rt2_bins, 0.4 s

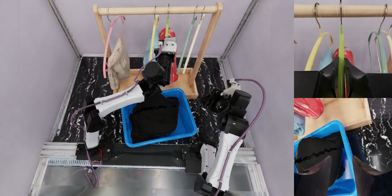R 199 -288 285, 85 17 -49, -6 -90 -42, 40. L 360 -77 495, 94 -8 34, -8 -100 1, 11. Camera -194 -18 972, 50 3 -87, 3 -100 -1

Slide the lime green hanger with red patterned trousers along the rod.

0 128 128 128 128 128 128 140 128 129 128 128 128 129 141
